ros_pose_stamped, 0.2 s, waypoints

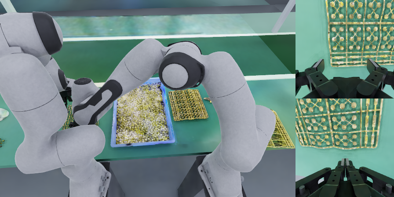R 201 360 52, -24 24 -94, -5 -97 -23, 1. L 407 480 37, -7 0 -100, -100 -1 7, 85. Camera -236 50 858, 63 -4 -77, -7 -100 0
right_pose: {position: {x: 0.2008, y: 0.3604, z: 0.0518}, orientation: {x: -0.985, y: 0.009, z: 0.125, w: 0.119}}
right_gripper: {position: 0.0012}
left_pose: {position: {x: 0.4065, y: 0.4801, z: 0.0366}, orientation: {x: 0.709, y: -0.704, z: -0.025, w: 0.025}}
left_gripper: {position: 0.0850}

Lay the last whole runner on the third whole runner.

right_pose: {position: {x: 0.2065, y: 0.3616, z: 0.0272}, orientation: {x: -0.985, y: 0.014, z: 0.125, w: 0.121}}
right_gripper: {position: 0.0002}
left_pose: {position: {x: 0.4006, y: 0.4799, z: 0.0117}, orientation: {x: 0.705, y: -0.708, z: -0.029, w: 0.028}}
